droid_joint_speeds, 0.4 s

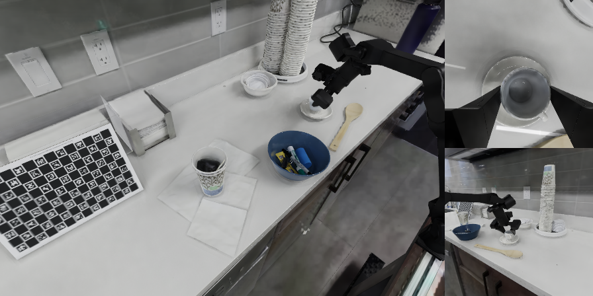R joints -19 127 119 -59 -6 -30, 502 -155 56, 41 -3 -91, 19 -98 11, 58. Camera 177 588 563, 52 -45 -73, -65 -76 0

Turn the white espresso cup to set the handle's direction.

[-0.19, 0.28, 0.43, -0.38, -0.61, -1.30, 0.40]
